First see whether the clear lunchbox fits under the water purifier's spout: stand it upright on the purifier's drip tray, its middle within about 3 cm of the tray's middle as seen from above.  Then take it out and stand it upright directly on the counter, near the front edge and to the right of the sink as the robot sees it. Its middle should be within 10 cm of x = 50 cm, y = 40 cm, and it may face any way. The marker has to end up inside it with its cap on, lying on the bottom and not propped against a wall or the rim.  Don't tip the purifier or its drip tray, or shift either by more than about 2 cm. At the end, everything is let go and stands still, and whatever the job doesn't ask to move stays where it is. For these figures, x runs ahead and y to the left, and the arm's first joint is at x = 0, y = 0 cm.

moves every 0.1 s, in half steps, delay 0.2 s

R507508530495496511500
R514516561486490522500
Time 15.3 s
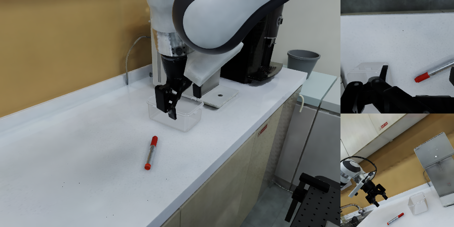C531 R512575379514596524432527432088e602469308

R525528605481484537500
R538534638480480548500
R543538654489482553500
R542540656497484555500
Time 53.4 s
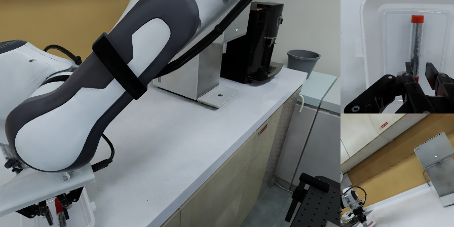C531 R445612328500600500412500452027e552491329

R516356495496500498519
R517362493495498497540
R519374494493498496534
R517402493491496495539
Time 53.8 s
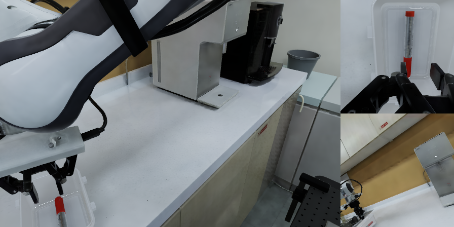C531 R443595329499600503412500452040e557486326

R515426492491496495529
R513460491491494495520
R512482490491494495510
R512496490491494495500
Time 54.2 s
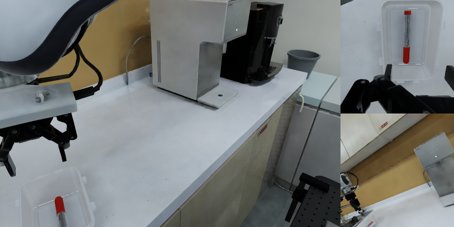C531 R444577329498600504412500453078e562482324

R512498490491494495500
R512498490491494495500
R512498490491496495500
R508498493493496496500
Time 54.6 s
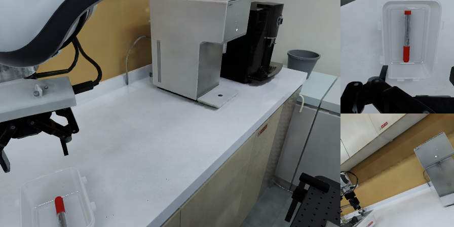C531 R444575329498600504412500453088e563482324

R506498496495498497500
hold
hold
hold
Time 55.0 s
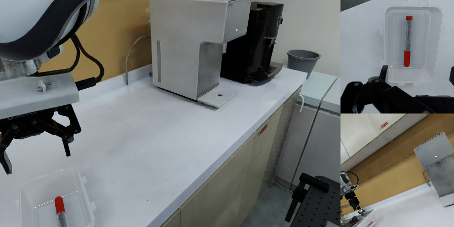C531 R446575328500600500413500451088e563482324

hold
hold
hold
hold
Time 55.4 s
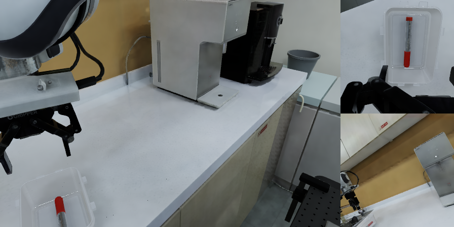C531 R446575328501600500413500451088e563482324

hold
hold
hold
hold
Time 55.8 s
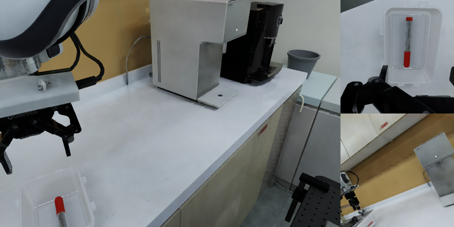C531 R446575328501600500413500451088e563482324

hold
hold
hold
hold
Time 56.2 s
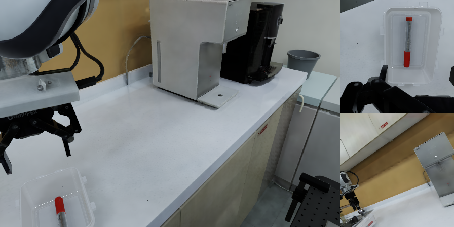C531 R446575328501600500413500451088e563482324

done
